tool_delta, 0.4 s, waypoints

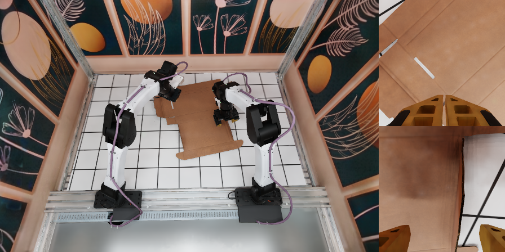R 189 918 534, 14 99 -5, 96 -12 24, 60. L -76 835 633, 22 91 35, 86 -1 -51, 0. Camera 965, 0 87 49, 100 0 0

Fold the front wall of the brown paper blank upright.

R505514489491504503499 L507496468500506503501
